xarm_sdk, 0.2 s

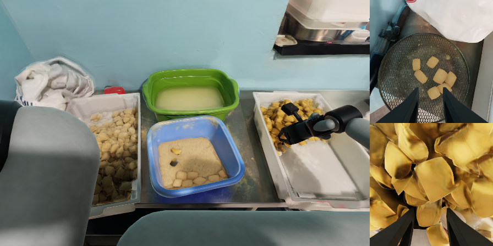R 537 -337 29, 45 20 -87, 41 -91 0, 37. L 341 598 164, 51 24 -83, 43 -90 0, 27. Base. Camera 62 59 585, 70 0 -71, 0 -100 1
right.set_servo_cartesian([537.2, -337.0, 28.9, 179.8, -29.7, 24.6])
right.set_gripper_position(352)
left.set_servo_cartesian([341.3, 598.1, 164.1, -179.9, -34.3, 25.2])
left.set_gripper_position(256)
base.move(0.0, 0.0, 0.0)

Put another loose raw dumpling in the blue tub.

right.set_servo_cartesian([539.3, -336.4, 26.4, 179.8, -30.0, 24.6])
right.set_gripper_position(360)
left.set_servo_cartesian([341.4, 598.1, 164.0, -179.9, -34.3, 25.1])
left.set_gripper_position(277)
